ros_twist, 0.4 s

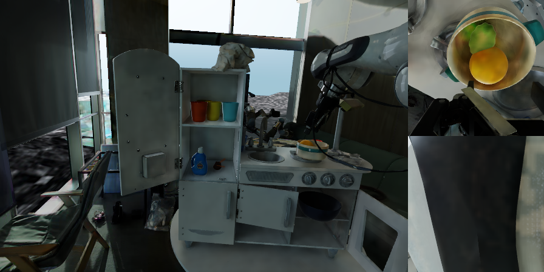R 662 -307 135, 34 5 -94, -20 98 -2, 71. Camera 50 510 318, 87 -44 -23, -45 -89 3

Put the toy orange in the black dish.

twist: {linear: {x: -0.003, y: 0.000, z: 0.002}, angular: {x: 0.01, y: 0.00, z: 0.00}}
gripper: {position: 0.072}
